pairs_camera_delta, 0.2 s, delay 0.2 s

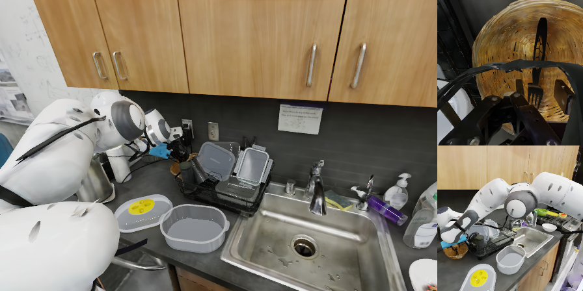R -188 94 1163, 39 72 57, -75 -11 66, 41. Camera 697, -6 -88 -47

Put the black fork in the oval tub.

position x=+10 y=+20 z=+20 rotation rx=+1.1 ry=-0.6 rz=+1.1 grip=-7
